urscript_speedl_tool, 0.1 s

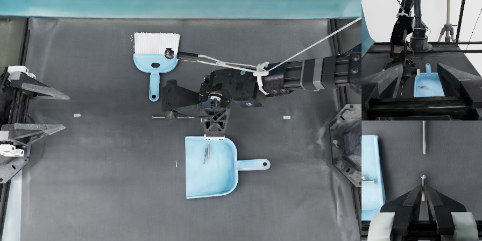R 73 796 246, 2 100 0, 1 0 100, 2. L -214 528 173, 100 -2 -1, -1 -1 -100, 48. Camera 815, -1 96 28, 100 1 0

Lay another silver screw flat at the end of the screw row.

speedl(in_tool([0.002, 0.002, 0.014, 0.00, 0.00, 0.00]), a=5) # right
rq_move(255) # right
speedl(in_tool([0.000, 0.000, 0.000, 0.00, 0.00, 0.00]), a=5) # left
rq_move(58) # left
